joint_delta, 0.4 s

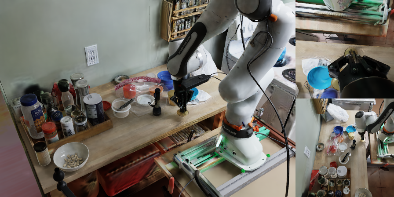R joints 7 -13 9 -169 9 143 4, 256 76 60, -23 -1 -97, -6 100 1, 12. Camera -549 781 915, 68 -42 -60, -53 -85 0

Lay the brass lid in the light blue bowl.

R428442439595415362410488
